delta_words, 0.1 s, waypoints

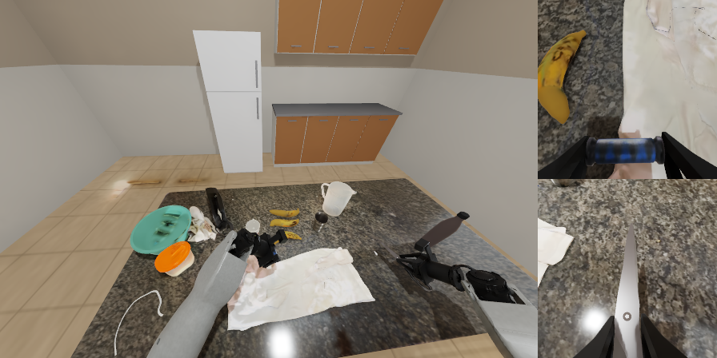R 552 641 262, -33 70 64, 88 -2 47, 22. L 34 631 280, 57 80 18, 30 0 -95, 57. Base. Camera 743, 1 64 77, 100 -1 0

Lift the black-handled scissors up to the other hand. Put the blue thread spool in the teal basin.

R left 20 up 10 tipnear 1 cw 2 close 8 L left 30 up 10 tipaway 1 ccw 1 tipright 1 close 7 B500500500
